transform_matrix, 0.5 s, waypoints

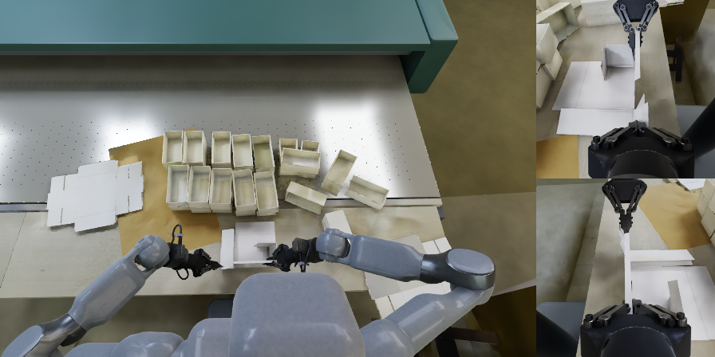R 307 -11 54, -1 67 -75, 100 2 0, 2. L 300 142 50, 3 -66 -75, -100 -5 -1, 0. Camera 21 2 1242, 47 -3 -88, -2 -100 2
right matrix: -0.014 1.000 -0.008 0.307 0.745 0.016 0.666 -0.011 0.666 0.003 -0.746 0.054; gripper: 0.002
left matrix: 0.031 -0.999 0.034 0.300 -0.748 -0.046 -0.662 0.142 0.663 -0.005 -0.749 0.050; gripper: 0.000

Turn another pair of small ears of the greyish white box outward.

right matrix: -0.015 1.000 -0.009 0.307 0.745 0.017 0.666 -0.011 0.666 0.003 -0.746 0.054; gripper: 0.000
left matrix: 0.025 -0.999 0.022 0.248 -0.745 -0.033 -0.666 0.141 0.667 0.000 -0.745 0.016
